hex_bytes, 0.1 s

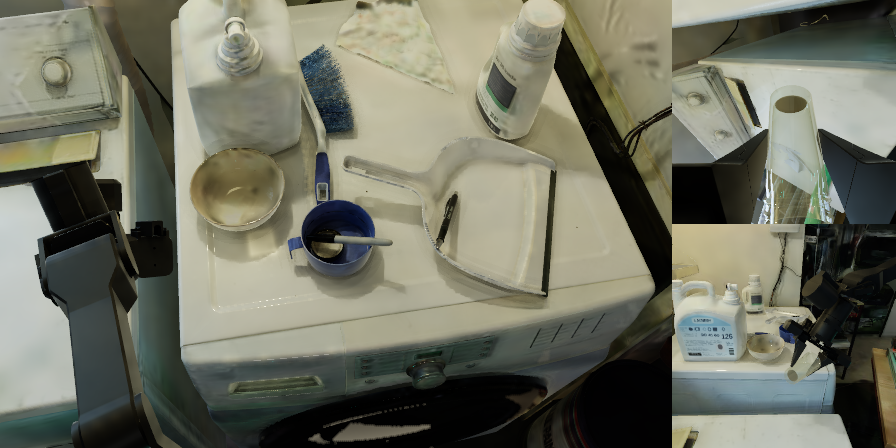R -316 689 355, -41 79 46, 3 52 -86, 40. Camera 784, 0 86 50, 100 0 0

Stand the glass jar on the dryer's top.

7838F081A7827B39E69CA
